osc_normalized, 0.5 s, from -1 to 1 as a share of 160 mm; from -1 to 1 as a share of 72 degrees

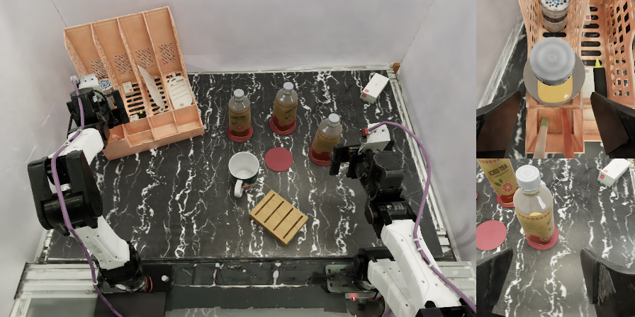R 298 -280 162, 95 9 -29, 10 -99 1, 91. L 464 437 129, 82 28 -50, 32 -95 0, 91. Camera -178 -3 938, 51 3 -86, 0 -100 -3

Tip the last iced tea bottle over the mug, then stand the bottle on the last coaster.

[0.000, 0.000, 0.000, 0.000, 0.000, 0.000, -1.00, 0.100, 0.039, -0.078, 0.001, 0.010, 0.004, -0.99]
